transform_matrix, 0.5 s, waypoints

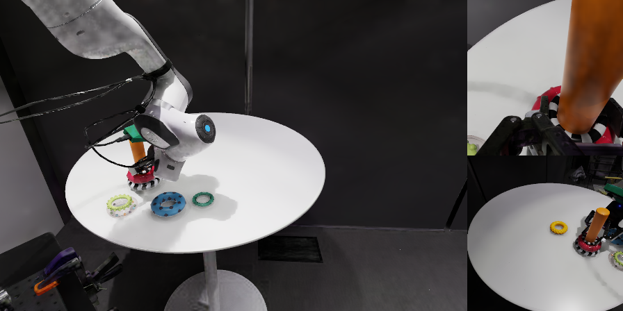R 472 243 64, -16 81 -57, 98 19 0, 61. Camera 170 -488 518, 60 62 -50, 71 -70 -1
matrix: -0.109 0.982 -0.157 0.472 0.560 0.191 0.806 0.243 0.821 0.000 -0.571 0.064; gripper: 0.061

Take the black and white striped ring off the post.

matrix: -0.110 0.981 -0.158 0.467 0.562 0.193 0.804 0.244 0.820 0.000 -0.573 0.221; gripper: 0.051
